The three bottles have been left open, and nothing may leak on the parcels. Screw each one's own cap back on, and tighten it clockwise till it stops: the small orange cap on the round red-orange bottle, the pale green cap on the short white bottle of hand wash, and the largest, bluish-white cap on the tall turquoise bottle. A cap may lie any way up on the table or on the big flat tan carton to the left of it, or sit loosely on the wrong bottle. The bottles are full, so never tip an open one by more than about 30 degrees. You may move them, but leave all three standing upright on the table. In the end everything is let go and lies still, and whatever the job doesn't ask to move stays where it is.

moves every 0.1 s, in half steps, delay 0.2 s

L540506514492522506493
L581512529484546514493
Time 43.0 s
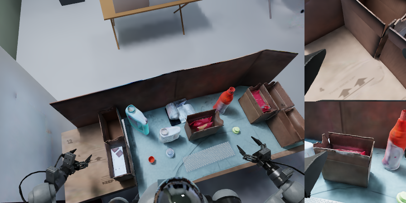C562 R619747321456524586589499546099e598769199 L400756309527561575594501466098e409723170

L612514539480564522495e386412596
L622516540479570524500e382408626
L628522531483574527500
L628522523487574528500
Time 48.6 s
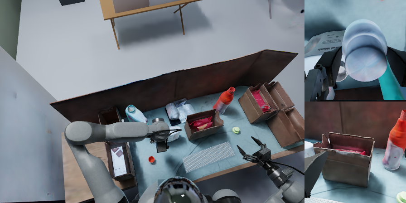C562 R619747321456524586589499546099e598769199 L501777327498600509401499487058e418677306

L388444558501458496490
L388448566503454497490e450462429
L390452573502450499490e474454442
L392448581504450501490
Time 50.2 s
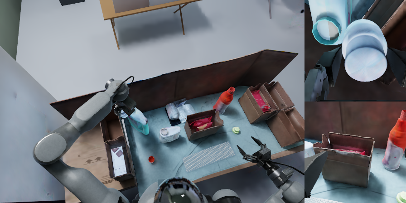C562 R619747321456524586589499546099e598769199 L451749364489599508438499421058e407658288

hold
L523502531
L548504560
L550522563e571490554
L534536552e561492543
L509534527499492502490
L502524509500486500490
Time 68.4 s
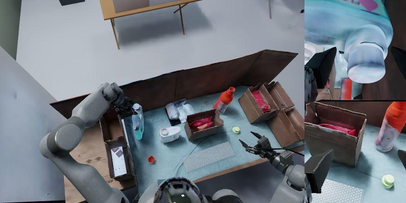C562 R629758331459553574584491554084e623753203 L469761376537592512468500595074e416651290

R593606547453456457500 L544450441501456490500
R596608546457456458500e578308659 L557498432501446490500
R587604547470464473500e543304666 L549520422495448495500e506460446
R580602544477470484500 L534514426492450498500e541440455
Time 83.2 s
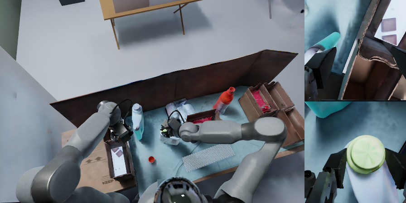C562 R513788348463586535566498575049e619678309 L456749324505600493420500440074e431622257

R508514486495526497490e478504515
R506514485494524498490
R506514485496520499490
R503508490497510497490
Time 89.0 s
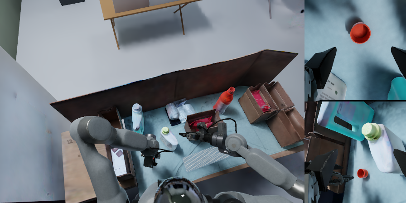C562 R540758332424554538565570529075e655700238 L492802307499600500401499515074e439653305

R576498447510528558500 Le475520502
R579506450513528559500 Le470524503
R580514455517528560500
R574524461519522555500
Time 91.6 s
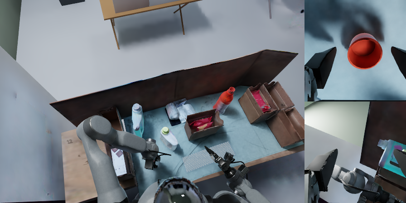C562 R571757312434465566495590543075e646719205 L492824307500600499401500514074e431682315

hold
hold
L501500498500500500460
L500502500500500500460
L500502500500500500460
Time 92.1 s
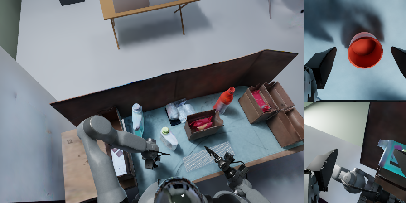C562 R571757312434465566495590543075e646719205 L492824307500600499401500514069e432682315

L498500499500500500460e492508498
L498500499500500500460e492508498
L500500500500500500460
L500500500500500500460
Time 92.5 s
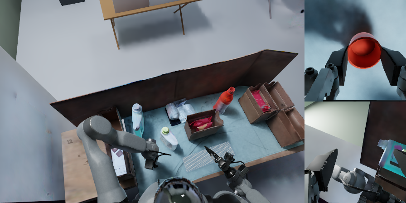C562 R571757312434465566495590543075e646719205 L492824307500600500401500514042e431682315

hold
R498500514508494492500 L500464500
R499502529517488484500 L500428500
R485492535511492488500 L530396512486488490490
R469486533e496524507 L552386516467476483490
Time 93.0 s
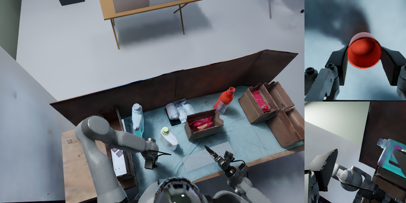C562 R571757314430465563497589546075e646720207 L492820307499600499401499514042e429680313

R471488515e491520496 L575392544460464473490e453492473
R489492503 L589404556453456467490e462522488
R497500497 L594410560452452461490
R497502497 L596410560455452457490
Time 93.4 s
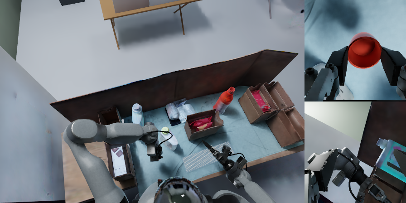C562 R567755320428466560500587549075e647724210 L504798307516595473401515493042e421673307

L593410555459452452490
L592410553462452449490e452576487
L591408548467452446490e445588481
L596406546469452444490
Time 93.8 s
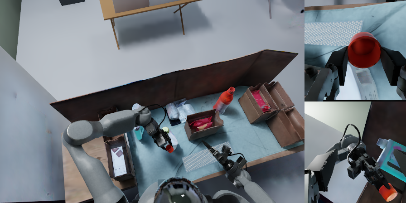C562 R567755320428466560499587549075e646724210 L525779316557570456419535452042e415682306

L593408539475454444490
L588412533480458443490e472586480
Re494508490 L573426521486466451490e483582485
Re494508490 L560440516492472461490
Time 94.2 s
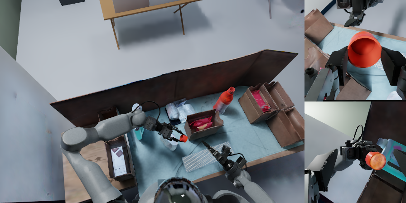C562 R567755319428466560499587549075e646724210 L545759327591531472460548422042e407697303

R503496503 L532464504497486481490
R501498502 L510488494497498495490
L502494499
hold
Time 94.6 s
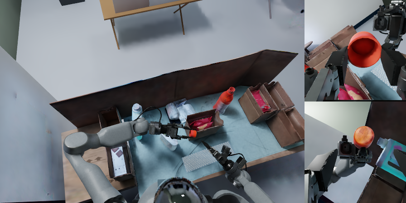C562 R567755319428466560499587549075e646725209 L554750330599509487484549415042e406708301

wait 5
R478488521
R456476542
R440464546
R436464545
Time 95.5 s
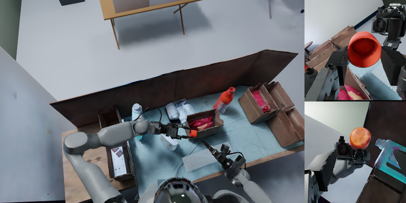C562 R564754323428467561500588548075e645727210 L555749330599509486484549415042e406708301

R450472534
R463478521
R481490510
R492494500e493510496
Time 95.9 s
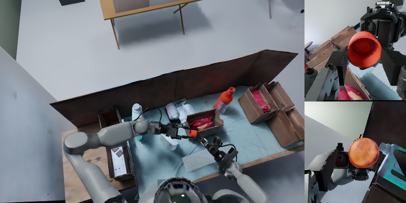C562 R554749331428466560500587549075e645733214 L555749330599509486484549415042e406708301

Re493508494
hold
hold
hold
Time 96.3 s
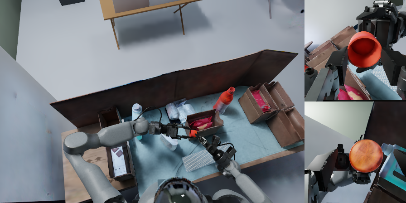C562 R552748332428466560499587549075e644735215 L555749330599509486484549415042e406708301

R498502499498498501460
R498500501498498499460
R499500502500500500460
R500500500500500500460
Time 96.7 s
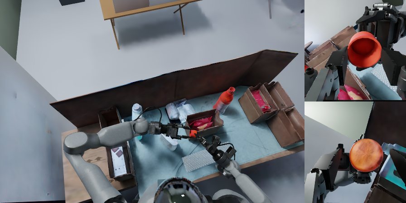C562 R552748332428466560499588548056e644735215 L555749330599509486484549415042e406708301

R500500500500500500460
R500500500500500500460
R500500500500500500460
L498500499501500498534
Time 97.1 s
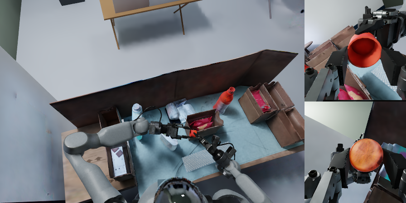C562 R552748332428466560499588548042e644735215 L555749330599509487484549415042e406708301

R502500501 L498500499501500498534
L498502501500500500530
L499502502500500500512
R522510485 L463498507
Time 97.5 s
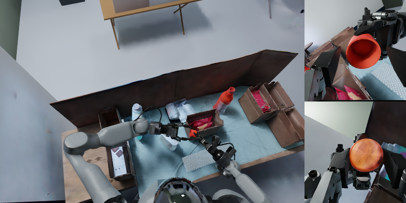C562 R552748332428466560499588548042e644734215 L555749329599508486484550415068e405708301

R545520470499498498490 L424494513
R560524516494492482490 L395504506496496509500
R561516566492484469490 L388514487489496518500
R560500596496482462490 L397526452473502524500
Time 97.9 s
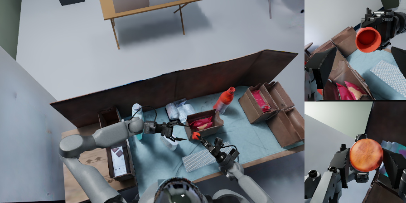C562 R557750329426468559499588547042e646730215 L544749330599509486483549414074e400706296

R554496603498482460490e531452595 L410538427461508529500
R557488600498486454490e526434590 L419542421460512525500
R562486595497490448490 L422536428462514519500e474500456
R566474588501494442490 L432530445467510514500e479504463
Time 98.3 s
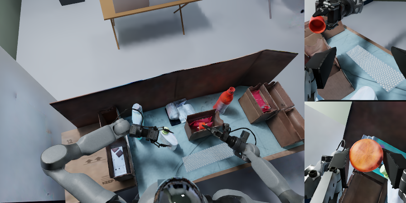C562 R568751346413493549517588544042e653717231 L524755320595523480474526407074e389700283

R572472581500498438490 L444522463474504512500
R575464575501500432490 L468512481486500507500
R578456572506502429490 L490504497
R582456575509500426490
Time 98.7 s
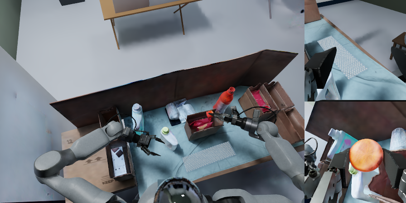C562 R582749363416532545551574543042e656698245 L511760309591527468466502406074e385700276

R586464576510496424490
R587482572509492426490
R586498568508490430490e438362573
R571504554506492444490e439388559
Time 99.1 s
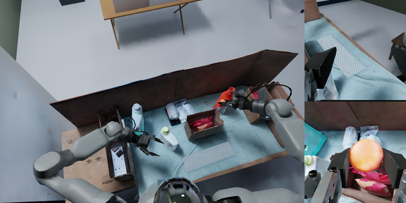C562 R599742378443568547581535548042e652677255 L511761309591527468467501406074e385700275

R564506541506494452490
R539512518503498474490
R509506504500500494490
R502504499e495492503
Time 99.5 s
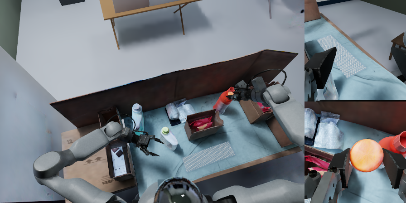C562 R612742388469582548585500553042e642657265 L511761309591527468467501406074e385700275

R502504499
hold
hold
hold
